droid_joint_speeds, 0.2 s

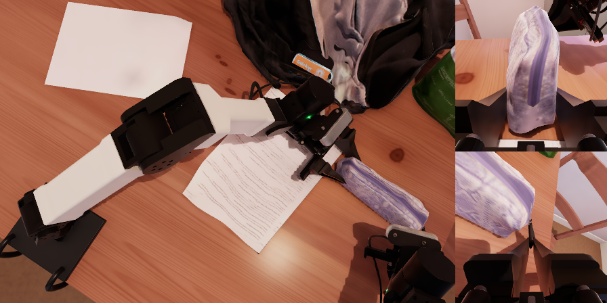R joints 8 84 22 17 20 -25, 329 -313 36, 70 -23 -68, 19 -85 48, 6. L joints -33 149 99 16 61 27, 387 -139 22, -17 -95 -26, -99 17 3, 46. Camera 147 11 753, 20 12 -97, 52 -86 0

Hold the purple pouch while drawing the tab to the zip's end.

[0.05, 0.01, -0.01, 0.03, 0.00, 0.04, 0.78, 0.00, 0.00, 0.00, 0.01, -0.02, 0.00, 0.98]
